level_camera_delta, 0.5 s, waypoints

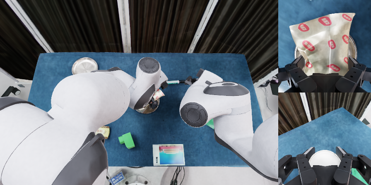R 271 685 315, 39 71 59, 83 0 -55, 48. L 40 844 308, 1 100 0, 58 0 -81, 85. Camera 876, 1 93 38, 100 -1 0

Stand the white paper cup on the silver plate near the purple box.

R489501504499501500500 L483410494500500500499
